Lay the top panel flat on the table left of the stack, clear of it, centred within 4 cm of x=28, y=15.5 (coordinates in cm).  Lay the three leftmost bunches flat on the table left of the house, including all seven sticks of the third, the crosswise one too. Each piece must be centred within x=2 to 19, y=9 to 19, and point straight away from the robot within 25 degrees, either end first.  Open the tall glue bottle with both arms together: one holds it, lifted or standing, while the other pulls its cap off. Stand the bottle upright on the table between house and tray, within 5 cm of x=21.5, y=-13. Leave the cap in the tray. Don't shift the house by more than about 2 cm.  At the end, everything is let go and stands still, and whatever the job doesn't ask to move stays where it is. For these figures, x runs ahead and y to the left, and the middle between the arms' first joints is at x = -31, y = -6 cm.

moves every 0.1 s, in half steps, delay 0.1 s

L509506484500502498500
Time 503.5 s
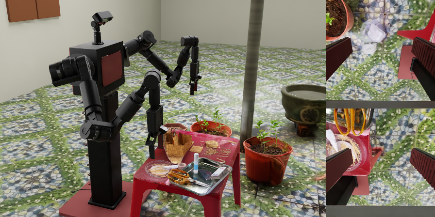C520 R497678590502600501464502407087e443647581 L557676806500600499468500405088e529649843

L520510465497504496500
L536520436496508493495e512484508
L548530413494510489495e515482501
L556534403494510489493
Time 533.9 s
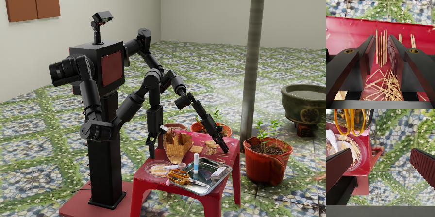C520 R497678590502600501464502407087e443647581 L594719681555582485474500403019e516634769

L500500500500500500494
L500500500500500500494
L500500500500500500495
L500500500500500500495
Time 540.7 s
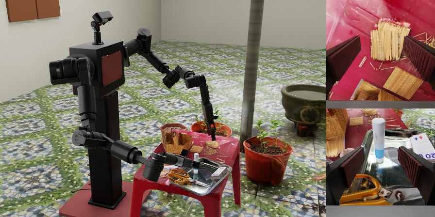C520 R541703615545550574586500448056e431658588 L577711706520598503514500401067e528630777

hold
hold
R505510515 L502514498500502500500
R512520530 L505528497
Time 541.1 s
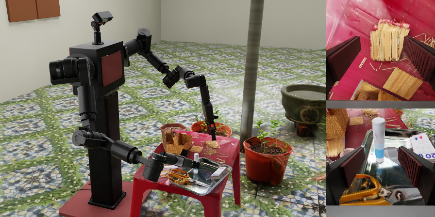C520 R541704616545550574586500448056e432659589 L577712706521598503513500401067e528630777

R518528541500500500494 L505528497500502500500
R522530547500500500494 L502524498
R518524539500500500492 L500520500
R516518529 L498518500
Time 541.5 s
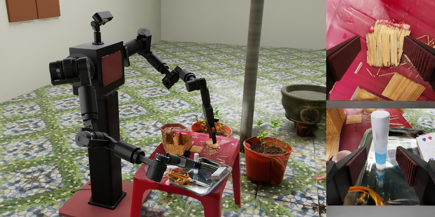C520 R545709624545551574586500448049e433660593 L578717705520598502512500401067e527630776

R509508515502500500490 L498508500
R501502506502500500492 Le506490501
R500500500500500500479 L500496500500502500487e508488500
R500500500500500500485 L502494502502500500487
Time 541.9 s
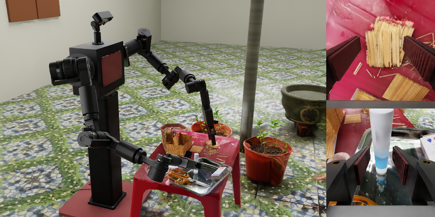C520 R546710626545550574586500448032e434660595 L577718705520598502512500401064e527630776

R500498500500500500477 L500496500500500500482
R500498500500500500490 L500498498500500500494
R500500500500500500492 L498500498500500500494
R500500500500500500495 L500500502500500500495
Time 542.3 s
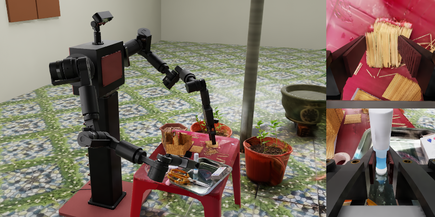C520 R546710626545550574586500448014e434660595 L578717705521598503512500401050e527630777

R500500500500500500495 L500500500500500500495
R500500500500500500495 L500500500500500500505
hold
R500486500 L500486500
R500474500 L500470500
